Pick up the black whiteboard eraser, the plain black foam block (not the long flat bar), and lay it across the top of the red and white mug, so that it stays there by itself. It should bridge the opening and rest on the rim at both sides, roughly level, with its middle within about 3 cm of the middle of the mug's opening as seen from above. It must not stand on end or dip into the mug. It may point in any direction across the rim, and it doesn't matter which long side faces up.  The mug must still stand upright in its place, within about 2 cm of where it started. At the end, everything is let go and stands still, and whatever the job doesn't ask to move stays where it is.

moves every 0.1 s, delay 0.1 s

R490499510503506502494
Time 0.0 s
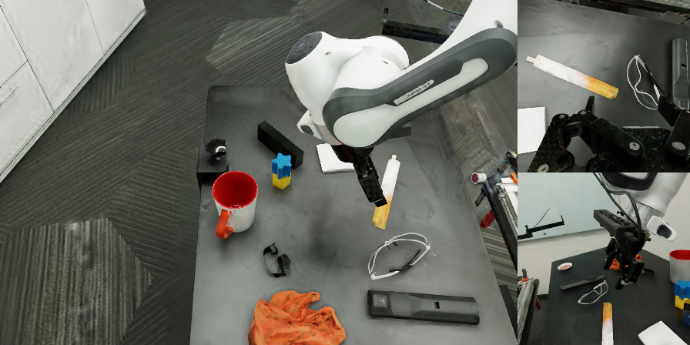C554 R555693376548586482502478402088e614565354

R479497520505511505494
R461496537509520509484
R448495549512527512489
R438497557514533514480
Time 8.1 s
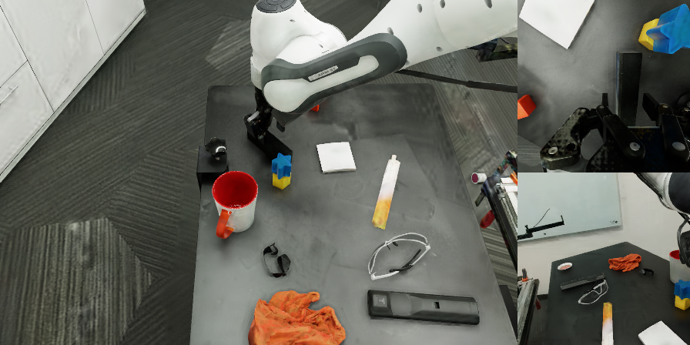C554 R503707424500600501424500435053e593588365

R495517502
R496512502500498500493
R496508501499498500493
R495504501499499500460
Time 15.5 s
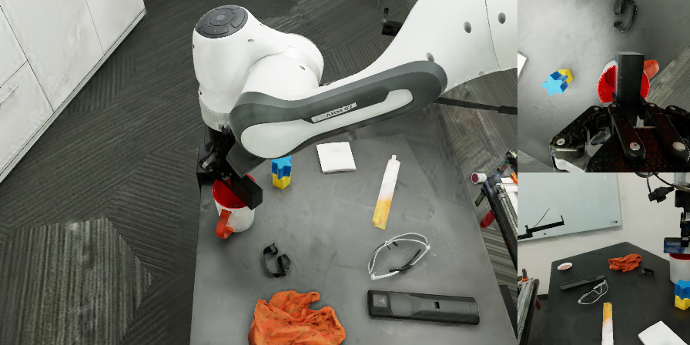C554 R485682377501600501425501434028e595579347

R493507499499499501526
R493505499499499501526
R493505498499499500526
R494505498498499500518
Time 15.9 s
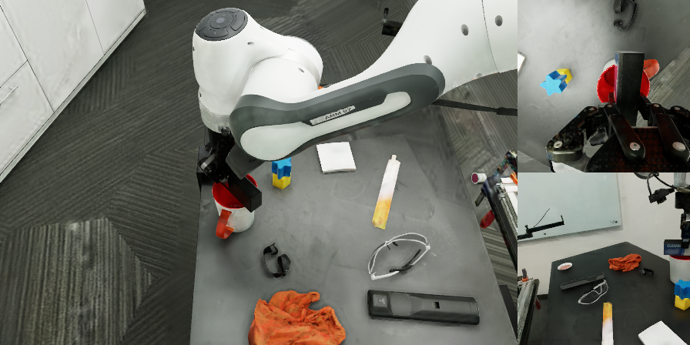C554 R484683378500600501425501434042e595580347

R494505498498499500508
R494505499
R494503500
R494501500
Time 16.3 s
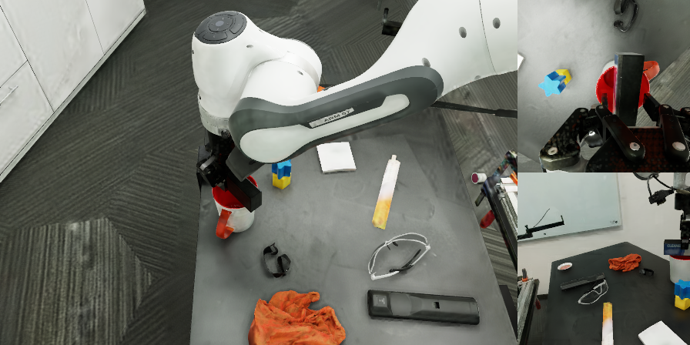C554 R484684377501600501426501433055e594580347

R495500500
R497499500
hold
hold
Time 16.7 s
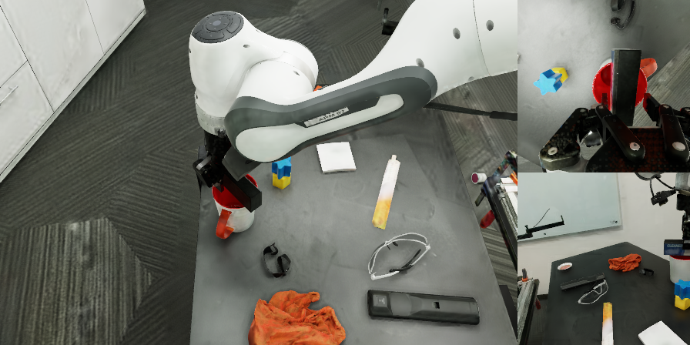C554 R482684377500600500426500433055e594582348

R506489498500500499518
R509479498500500499518
R510463498500500499531
R510448498500500499521
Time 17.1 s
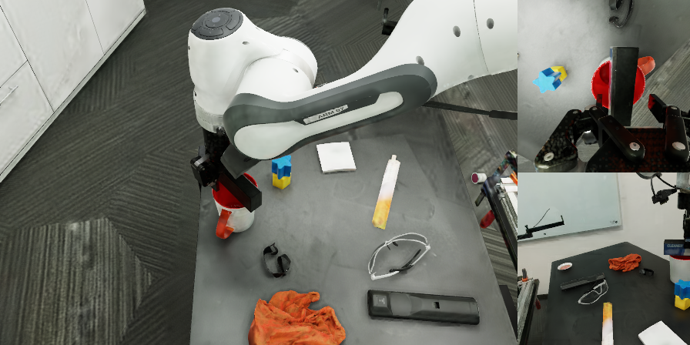C554 R482683377499600500426499433072e594581348

R511440498500500498512
R511438500
R511456501
R510475503
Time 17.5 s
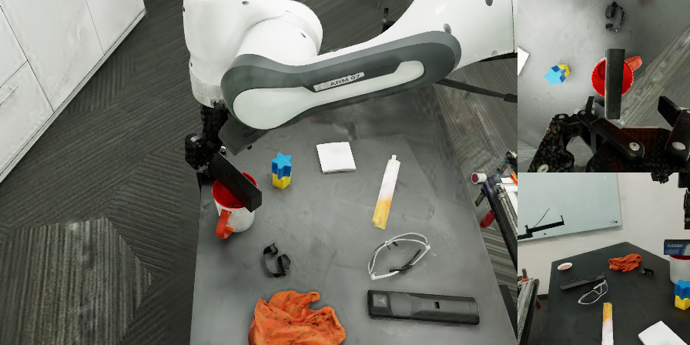C554 R482667376499600498426498433089e597578348

R510492504503501498500
R509500504503501498500
R509501504503501498500
R509501504503501498500
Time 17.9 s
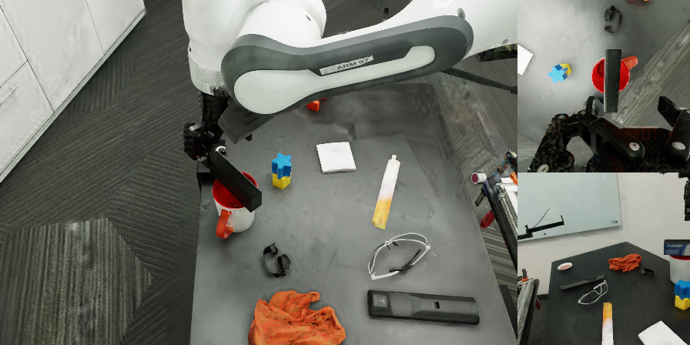C554 R482663376498600497426497433089e598576348

R509501504503501498500
R508500503502501498500
R506499500
R504498498
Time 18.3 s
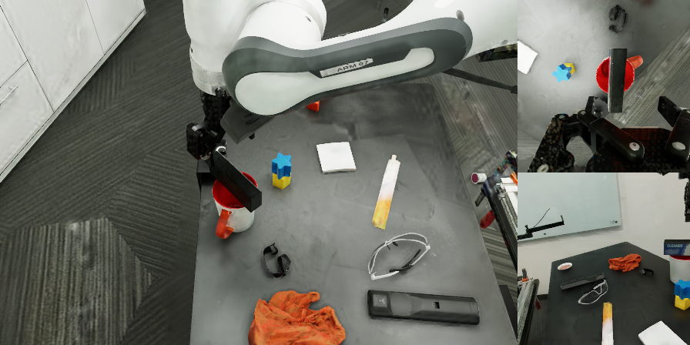C554 R483664377500600499426499433089e598576348

R503497498
R503497498
R502498499
hold
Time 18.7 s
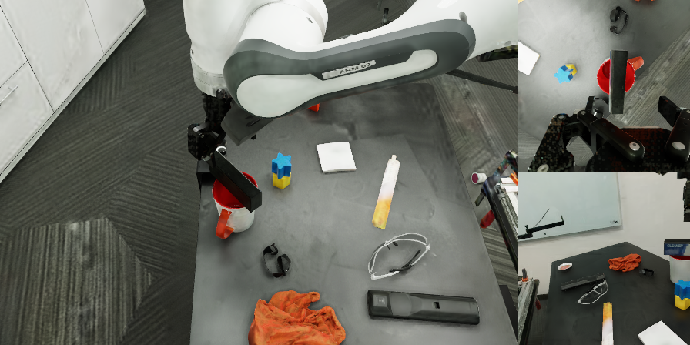C554 R484663377501600500426500433089e599576347

hold
hold
hold
hold
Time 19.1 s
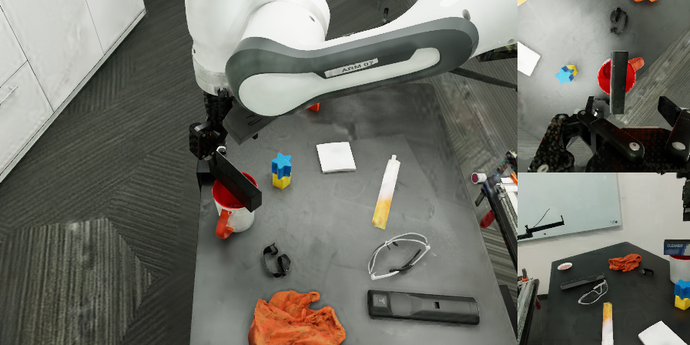C554 R485663377501600500425500433089e599575347

hold
hold
hold
hold
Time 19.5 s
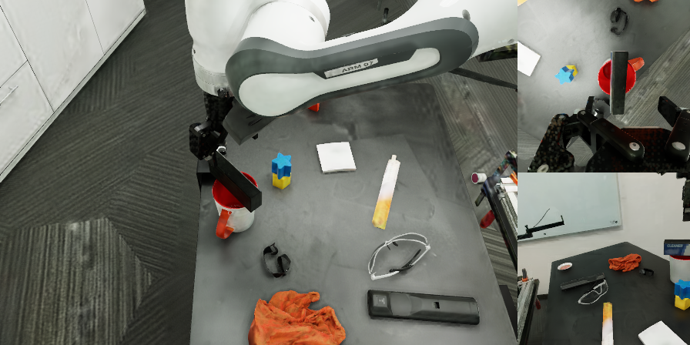C554 R485663377501600500425500433089e599575347

hold
hold
hold
hold
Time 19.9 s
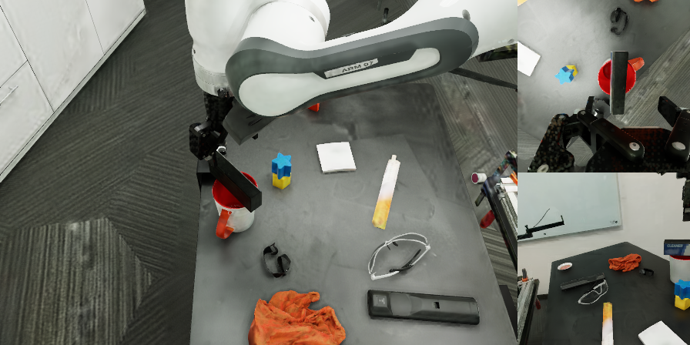C554 R485663377501600500425500433089e599575347

hold
hold
hold
hold
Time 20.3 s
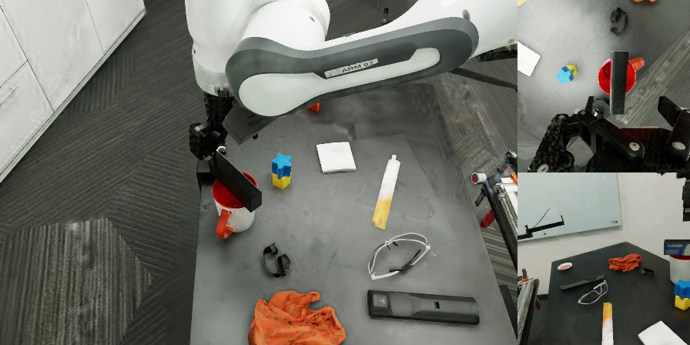C554 R485663377501600500425500433089e599575347

done
